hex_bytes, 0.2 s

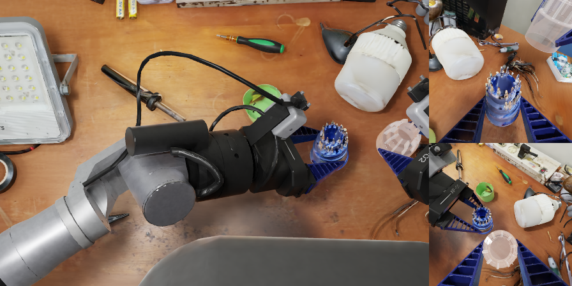R 203 697 169, -45 76 47, 72 0 70, 48. L 132 787 177, 88 41 23, 36 -30 -88, 51. Camera 880, -5 97 23, 100 5 0

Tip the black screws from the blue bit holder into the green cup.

800800800800800800F4C72B8258D2889818A0FE7E
